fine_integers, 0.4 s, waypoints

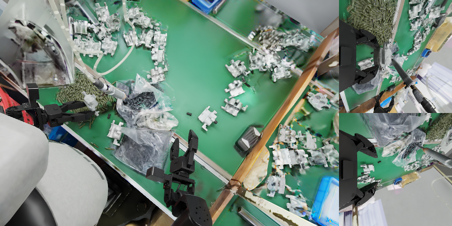R 338 -178 139, 78 47 -41, 56 -24 79, 88. L 186 199 121, 72 -40 -57, -7 -86 51, 66. Camera 245 -175 915, 16 12 -98, 61 -80 0
33844,-17833,13860,17042,17359,15226,8832,18647,19854,12107,23927,2005,10466,6627

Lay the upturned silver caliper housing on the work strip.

26618,-16889,14265,14071,20165,17684,8798,16385,8847,12474,24520,-4116,10088,2571
